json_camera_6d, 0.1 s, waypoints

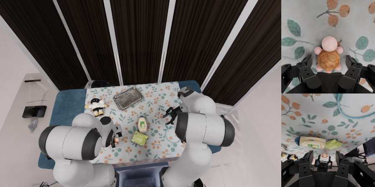R 195 203 1145, -72 55 43, 30 80 -52, 48. L -220 377 1175, -1 64 77, 35 72 -60, 72. Camera 1201, -1 -56 -83
{"right": {"position": [0.195, 0.203, 1.145], "rotation": [0.630, 0.245, 0.737, 0.299, 0.799, -0.521], "gripper": 0.048}, "left": {"position": [-0.220, 0.377, 1.175], "rotation": [0.937, -0.264, 0.231, 0.350, 0.719, -0.600], "gripper": 0.072}}

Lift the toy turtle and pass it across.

{"right": {"position": [0.194, 0.202, 1.142], "rotation": [0.632, 0.257, 0.731, 0.292, 0.795, -0.532], "gripper": 0.048}, "left": {"position": [-0.220, 0.377, 1.175], "rotation": [0.937, -0.263, 0.229, 0.349, 0.725, -0.594], "gripper": 0.072}}
